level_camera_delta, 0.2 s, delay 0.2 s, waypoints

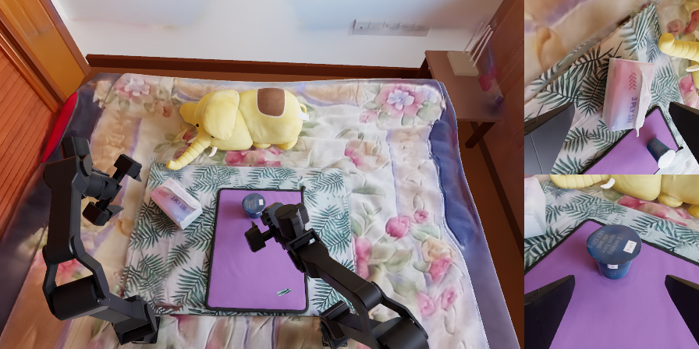R 24 855 391, -41 59 69, 86 0 51, 85. L -360 769 421, 21 92 34, 52 -40 76, 86. Camera 954, 1 84 54, 100 -1 0

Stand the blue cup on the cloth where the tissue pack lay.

R481524526500500500501 L500500500501500500499
